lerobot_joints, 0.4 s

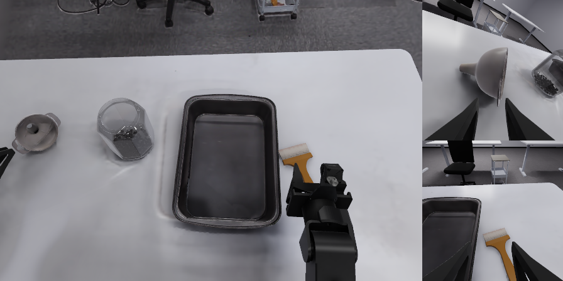R joints 0 20 16 -114 -14 -21 39, 445 -225 162, 94 1 -35, 1 -100 0, 49. L joints 24 -42 -3 29 57 -62 -18, 489 492 62, 84 -46 -28, -30 -83 46, 33. Camera 212 -64 720, 46 6 -89, 7 -100 -3
{"right_j1.pos": -0.4, "right_j2.pos": 20.4, "right_j3.pos": 15.5, "right_j4.pos": -113.9, "right_j5.pos": -13.8, "right_j6.pos": -21.4, "right_j7.pos": 38.9, "right_grip.pos": 49, "left_j1.pos": 24.0, "left_j2.pos": -41.9, "left_j3.pos": -3.0, "left_j4.pos": 28.8, "left_j5.pos": 57.0, "left_j6.pos": -61.8, "left_j7.pos": -17.5, "left_grip.pos": 33}

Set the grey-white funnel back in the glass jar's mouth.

{"right_j1.pos": -0.4, "right_j2.pos": 20.4, "right_j3.pos": 15.5, "right_j4.pos": -113.9, "right_j5.pos": -13.8, "right_j6.pos": -21.4, "right_j7.pos": 38.9, "right_grip.pos": 50, "left_j1.pos": 25.3, "left_j2.pos": -40.6, "left_j3.pos": -3.7, "left_j4.pos": 27.3, "left_j5.pos": 55.7, "left_j6.pos": -61.4, "left_j7.pos": -16.5, "left_grip.pos": 34}
